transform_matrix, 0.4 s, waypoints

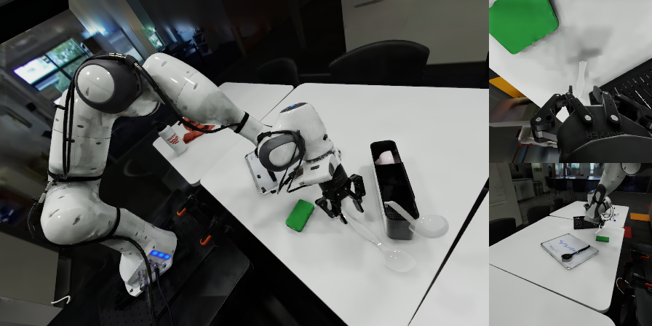R 474 -458 51, -15 -39 -91, 94 -33 -1, 53. Camera 217 -627 620, 29 72 -63, 65 -63 -42
matrix: 0.296 0.943 -0.153 0.474 0.857 -0.332 -0.393 -0.458 -0.422 -0.015 -0.907 0.051; gripper: 0.053

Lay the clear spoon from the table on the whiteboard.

matrix: 0.299 0.944 -0.140 0.474 0.857 -0.330 -0.396 -0.472 -0.421 -0.002 -0.907 0.042
